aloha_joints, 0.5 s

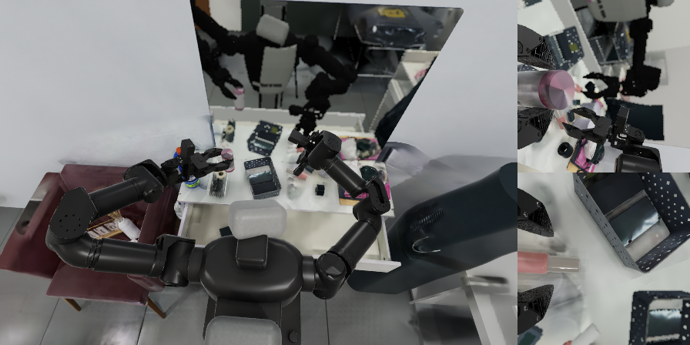R joints 98 -139 -113 -96 -10 68 79, 541 -163 66, 9 33 -94, 96 -28 0, 64. L joints -16 128 -14 -140 111 -9 -13, 441 135 267, 61 -73 -31, -77 -64 0, 46. Camera -194 -28 1129, 55 3 -84, 7 -100 1
[-0.273, 2.230, -0.251, -2.443, 1.942, -0.162, -0.225, 0.49, 1.706, -2.425, -1.968, -1.672, -0.181, 1.189, 1.381, 0.69]

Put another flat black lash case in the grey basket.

[-0.273, 2.230, -0.251, -2.443, 1.942, -0.162, -0.224, 0.37, 1.758, -2.375, -2.018, -1.706, -0.152, 1.228, 1.379, 0.69]
